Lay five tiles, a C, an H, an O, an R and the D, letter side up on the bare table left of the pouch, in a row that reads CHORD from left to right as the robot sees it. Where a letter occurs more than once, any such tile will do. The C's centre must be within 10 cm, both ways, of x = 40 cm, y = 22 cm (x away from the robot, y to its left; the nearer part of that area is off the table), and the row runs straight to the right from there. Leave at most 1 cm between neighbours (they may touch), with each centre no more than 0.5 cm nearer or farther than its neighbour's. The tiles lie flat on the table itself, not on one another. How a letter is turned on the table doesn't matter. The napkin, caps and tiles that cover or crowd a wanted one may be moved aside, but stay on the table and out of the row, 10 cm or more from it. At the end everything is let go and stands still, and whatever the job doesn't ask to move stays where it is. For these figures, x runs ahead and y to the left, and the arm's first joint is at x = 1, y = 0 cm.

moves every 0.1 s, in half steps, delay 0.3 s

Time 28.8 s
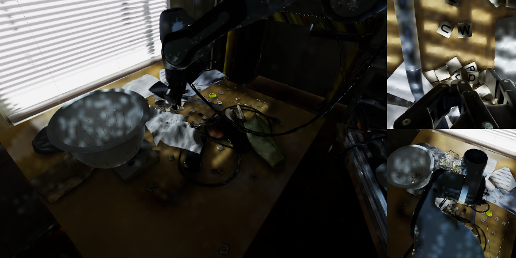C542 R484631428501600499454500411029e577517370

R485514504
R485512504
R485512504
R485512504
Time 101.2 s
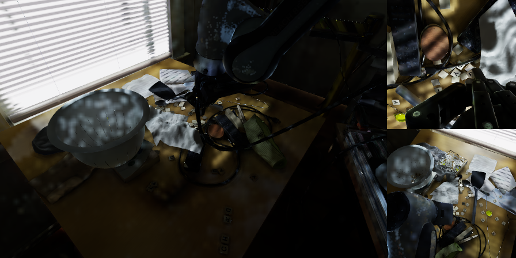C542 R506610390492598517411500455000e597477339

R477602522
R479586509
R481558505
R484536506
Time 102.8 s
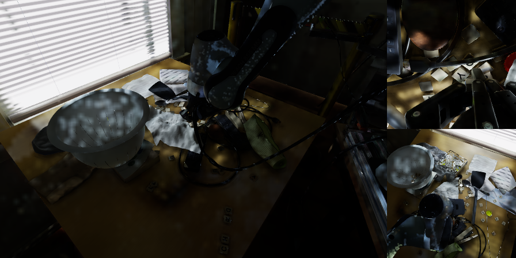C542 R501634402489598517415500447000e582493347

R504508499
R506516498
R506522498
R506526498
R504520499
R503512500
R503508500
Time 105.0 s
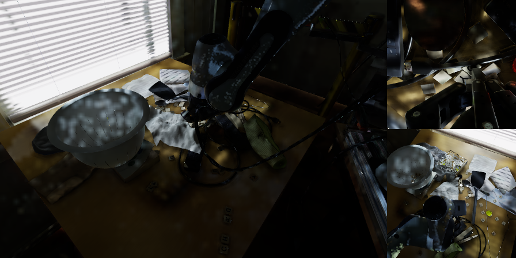C542 R502636404489598517415500447000e581495349

R508512525
R508512525
R508512525
R508512525
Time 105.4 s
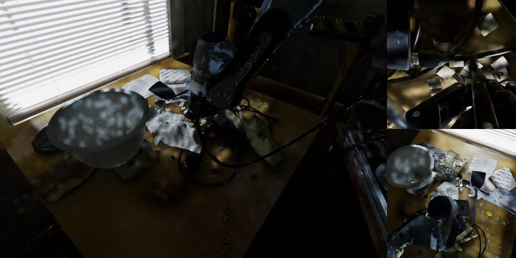C542 R502636408488598518415499447000e581495351

R509512524
R510512525
R509512524
R508512522
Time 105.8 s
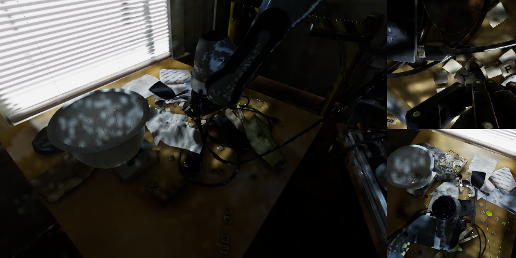C542 R503636411488598518415499447000e581495353

R506512513
R504512505
R501512494
R500512487
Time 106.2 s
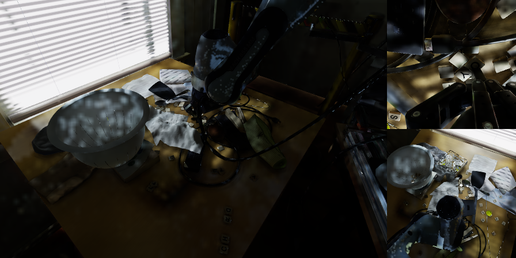C542 R504636414488598518415499447000e582496354

R498512481
R495512475
R493512469
R494512464
R495512465
R496512467
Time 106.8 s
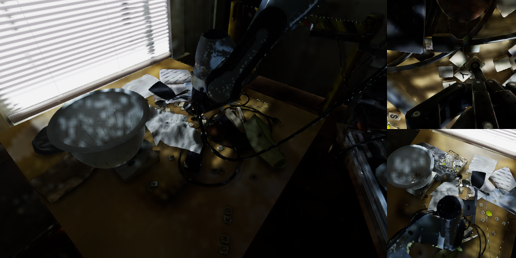C542 R503636414488598518416499446000e581496354

R501512473
R503512479500506497500
R507512484499506496500
R507512486499506496500
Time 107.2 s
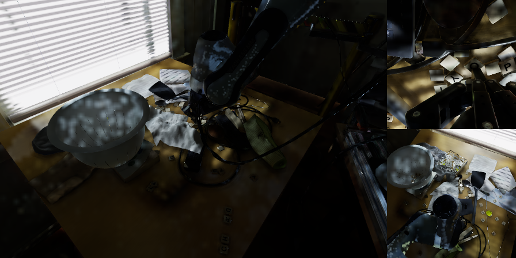C542 R502636411487598517416499445000e581496353

R507512486499506496500
R507512486499504496500
R507512486
R507512486
R505500493
R500488500
R500482500
R500476500499504496500
R503470497496488493528
R507464496494472489528
R515466493490446482525
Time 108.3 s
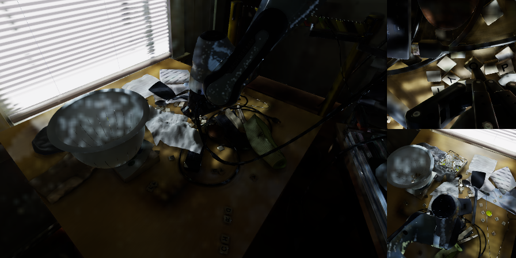C542 R501636410487598517416499445000e581496353

R521468491487426477516
R522474492485414476507
R522482495485408476500
R517490499488420479500
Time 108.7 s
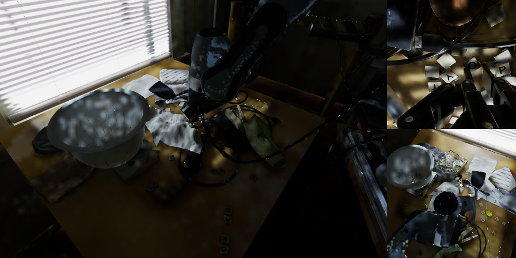C542 R501635409489599513426501432025e582495355

R513496500490434482500
R507500502496458485500
R504504502500476490500
R503504503501488492500
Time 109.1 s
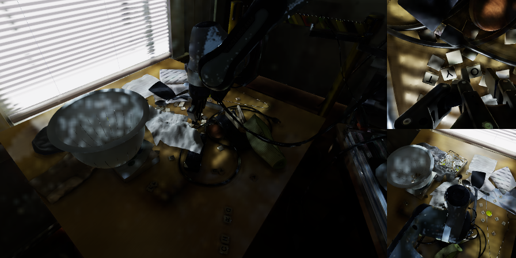C542 R504634408495600501461499408028e586495362

R503500503502494493500
R504496505502496493500
R504492507502496493500
R506490508505496493500
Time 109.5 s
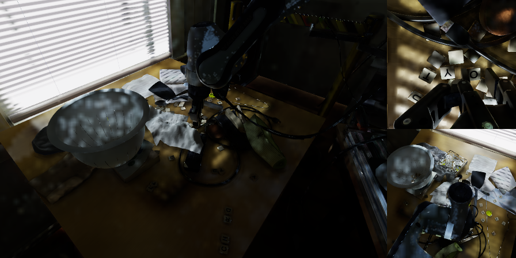C542 R504636407497600498472498404028e586496364

R504492507503498495500
R504494505
R504496502
hold
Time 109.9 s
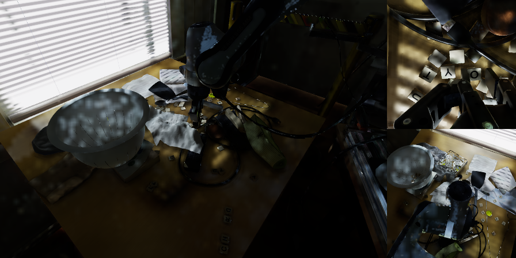C542 R504635408499600499475499403028e586496364

hold
hold
hold
hold
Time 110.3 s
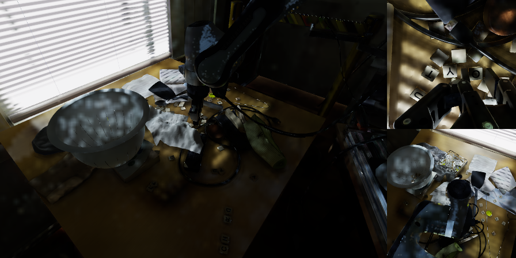C542 R504635408500600499475500403028e586496364

R503500497500494500500
R507500496500490500500
R506500495500490500500
R506500495500490500500
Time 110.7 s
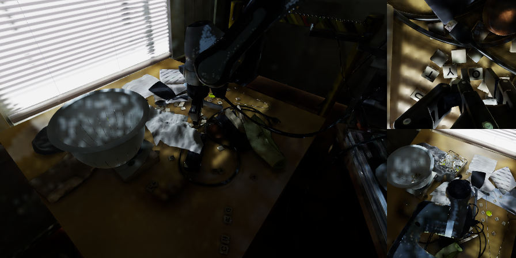C542 R504635408500600500474500403028e586496364

R506500495500492500500
R505500493498494501500
R505500493498494501500
R505500493498494501500
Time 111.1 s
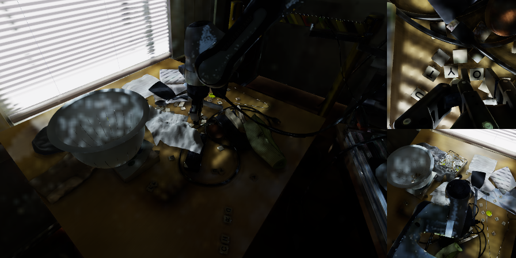C542 R504635408501600500476501403028e586496364

R505498493
R503498495
R502496496
R499494496
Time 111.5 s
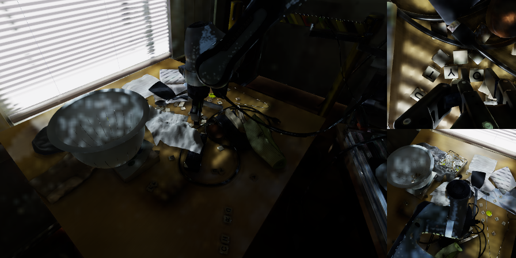C542 R505635408501600500478501403028e586496364

R497494497
R496496498
hold
hold
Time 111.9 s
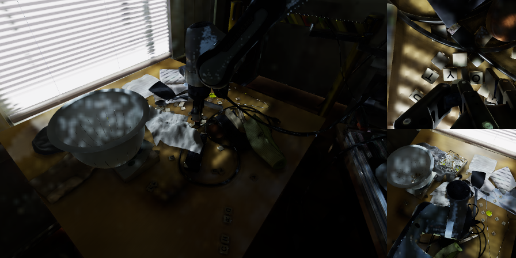C542 R505635408501600500479500402028e586496364

hold
hold
R500506500
R498512501
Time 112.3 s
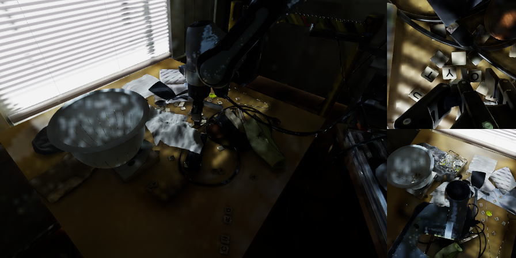C542 R505635408500600500479500402028e586495364

R500514500
R500516500
R498516501
R497514503
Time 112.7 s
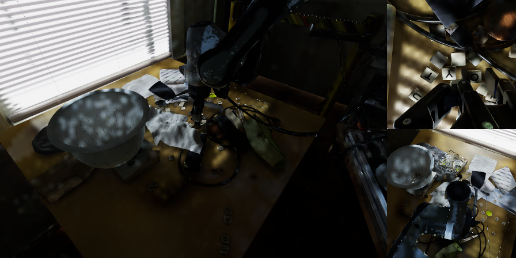C542 R505635407500600500478500402028e586495364

R497512503
R496512501
R496512501
R496512501
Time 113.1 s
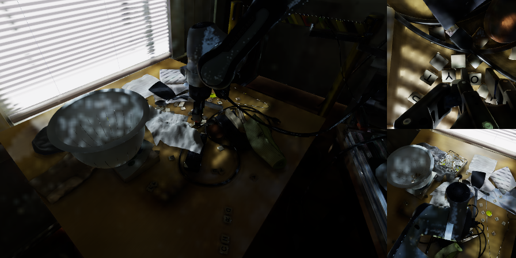C542 R506636407500600500478500402028e586495364

R496510501
R495508504
R495504504
R495502504
R495502504
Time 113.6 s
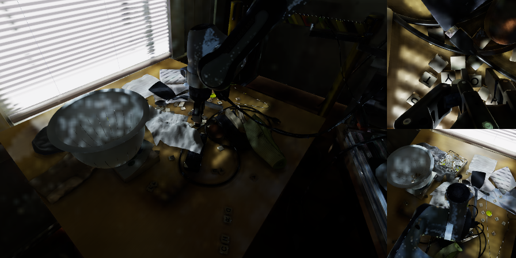C542 R506637407500600500478500402028e586496364

R497500503
R497498503
hold
hold
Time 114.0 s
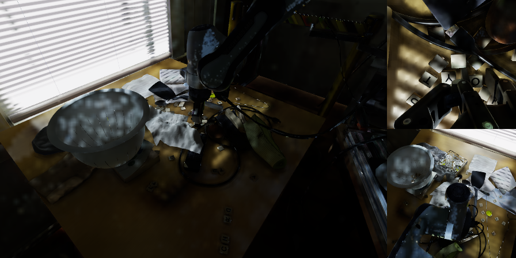C542 R505637407500600500478500402028e585497365

hold
hold
hold
hold
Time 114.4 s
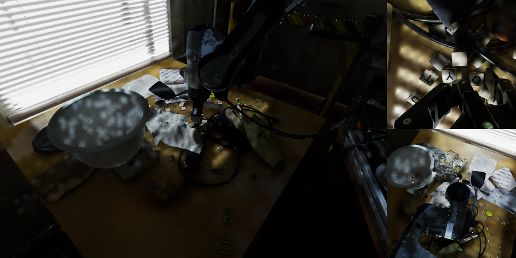C542 R505637408500600500478500402028e585497365

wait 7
R502498499500500500472
R502498499500500500472
R502498499500500500476
R502498499500500500482
R502498499500500500483
R502498499500500500483
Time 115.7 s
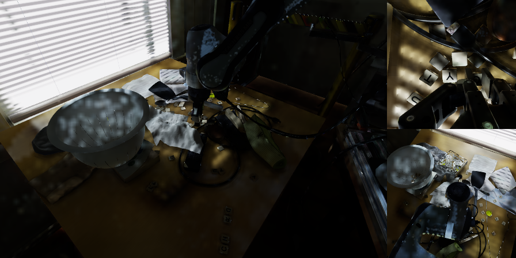C542 R505637408500600500478500402018e585497365

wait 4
R502486499
R502474499
R502438496
R503408495
R508380475500510500490
R513366456500520500490
R522380414502536499490
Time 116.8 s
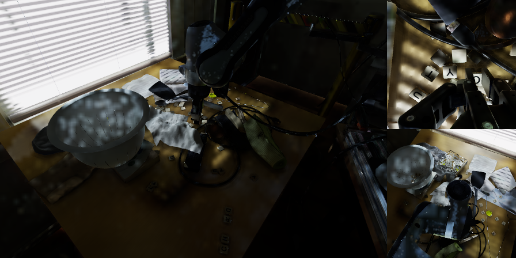C542 R504633408500600500478500402018e587494364

R531402384502550499490
R540440348502568499490
R546470327503582497490
R550490316503594497490
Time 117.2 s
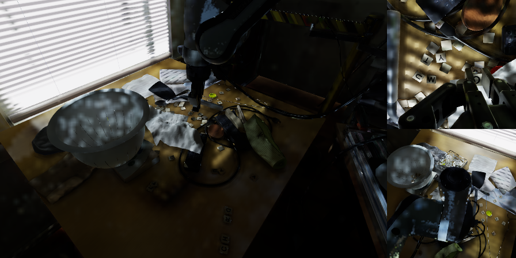C542 R503615402500600499470499405017e593485358

R546498317504600499490
R543498322505604503490
R541498329505606503490
R539496330504606505490
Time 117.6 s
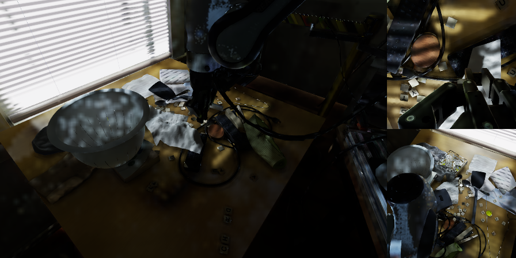C542 R508609375502600498436500423017e600476346

R537496332504606505490
R535498329505602506490
R532500328504596505490
R529520344504582505490
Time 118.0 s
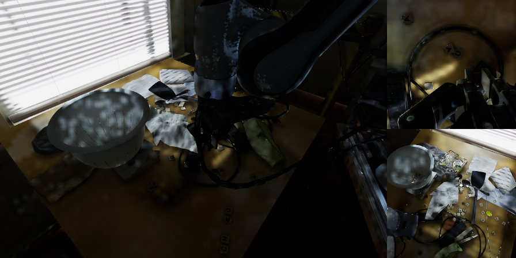C542 R513609346503600498407502464017e604472337

R523538359504570505490
R517570395504548505490
R509596423504532505490
R498610457504520505490
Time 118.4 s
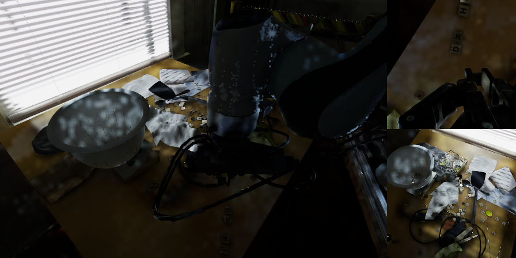C542 R518610319503600499400503508017e607470329

R491612479504512505490
R486598493503508503490
R483580498501506504490
R479560497501506504490
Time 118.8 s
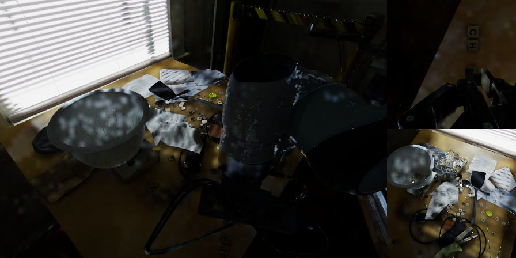C542 R522620306502600499403502523017e603473324

R478546495501506504490
R478536495499506506490
R479530494499506506490
R481526495499506506490
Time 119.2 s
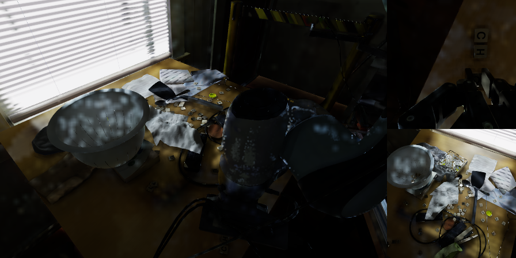C542 R523631306502600500403502523017e596478321

R482522494501506504490
R483518496501506504490
R482516494501506504490
R483514496501504504490
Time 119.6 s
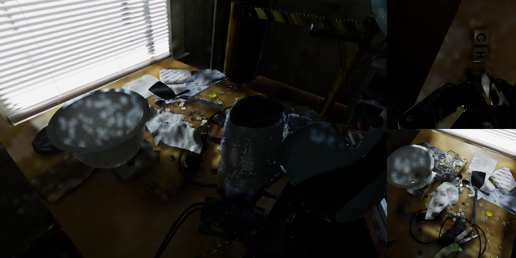C542 R522634306502600500403502524017e594480321

R483514496501504504490
R485514494501504504490
R486514496
R492512496
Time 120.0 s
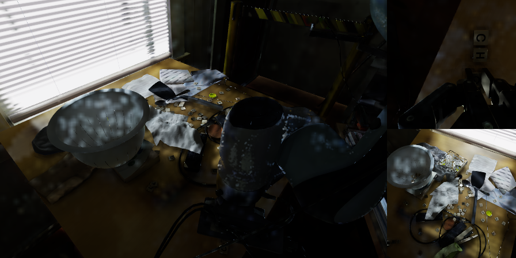C542 R522634306502600500403502524017e593480321

R494506499
hold
R498496504
R499496506
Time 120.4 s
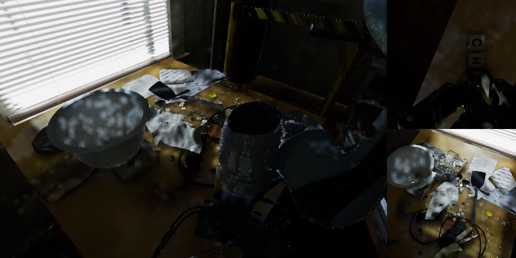C542 R520636305500600500403500526017e592482320

R501496504
R503496503
R503496500
R503496500
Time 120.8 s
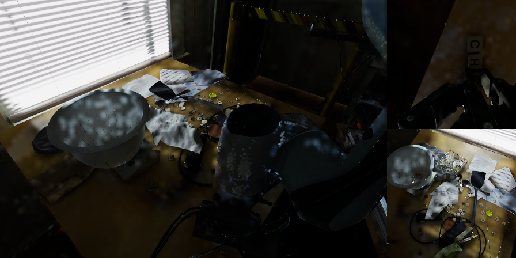C542 R520636305500600500404500526018e591482320

R503496500
R503496500
R504496502
R503496500
R503496500
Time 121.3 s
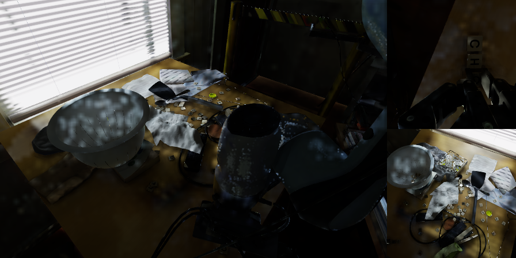C542 R520636305500600500403500526018e592482320

R503496500
R503496500
R504498502
R504498502
R504500502
R506500501
R507500502
R508500501
R506500501
hold
R500500500498500501514
R499500498498500501512
R499500498498500501512
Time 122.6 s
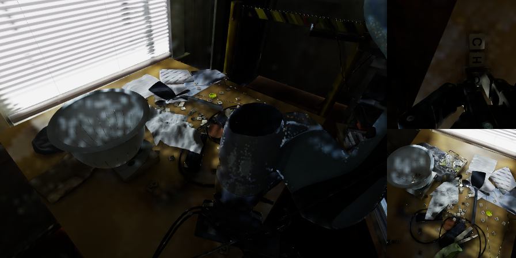C542 R521636305500600501403500526018e592482320

hold
hold
hold
hold
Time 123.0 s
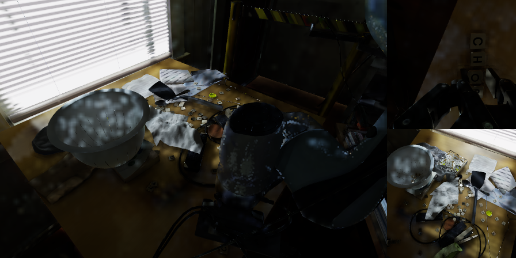C542 R521636305500600501403500526029e592482320

hold
hold
hold
hold
hold
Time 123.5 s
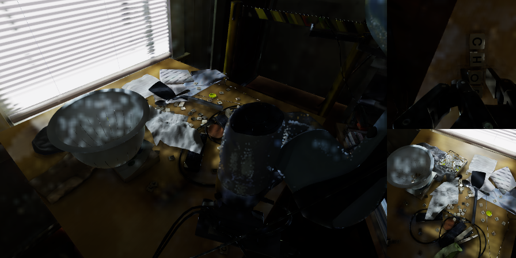C542 R521636305500600500403500526029e592482320

hold
hold
hold
R500490500
R500480500
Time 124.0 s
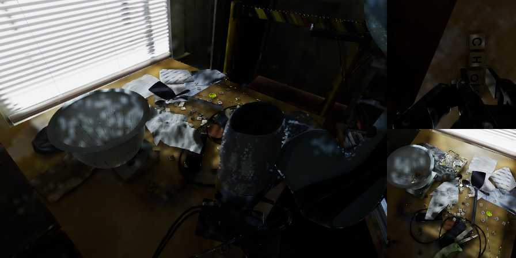C542 R521636305500600500403500526029e592481320

R500448500
R503418500
R511396501
R520384502
R525394502
R530410501
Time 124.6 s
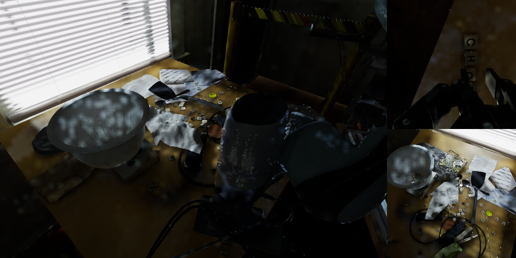C542 R519628305498600499403498526029e597478322

R528436503503500495500
R524458504503500495500
R518478506503500495500
R514492507505500496500
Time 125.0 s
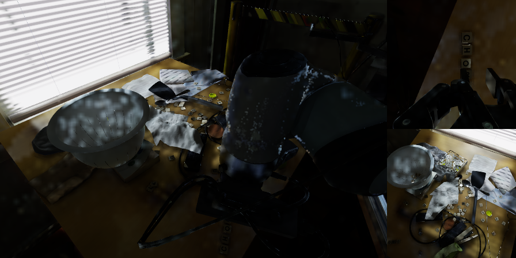C542 R520615304498600498403499526029e606472324

R511498507505500496500
R509500505505500496500
R507498505
R504496505
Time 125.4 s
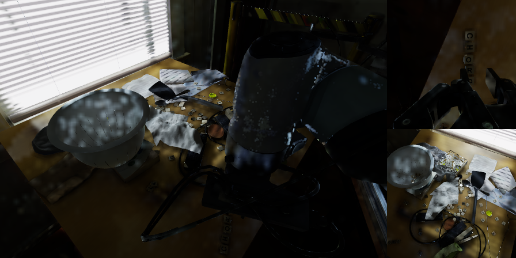C542 R522611304499600498403499526029e610470325

R504496505
R501496504
R500496503
hold
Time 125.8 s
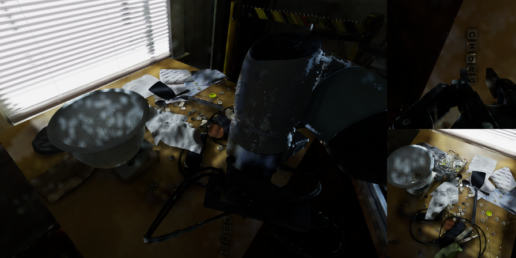C542 R523612304500600499403500525029e610469325

hold
R497500500
R496502498
R496502498
